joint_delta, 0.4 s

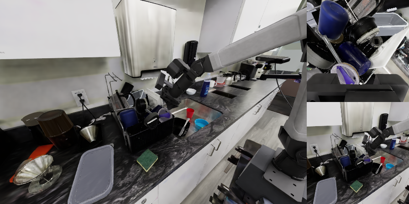R joints 23 103 74 -24 2 -27, 416 151 353, 57 21 -79, 67 -68 30, 24. Camera 84 463 620, 75 -47 -47, -53 -84 -1

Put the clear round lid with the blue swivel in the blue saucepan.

R501527501526517511501
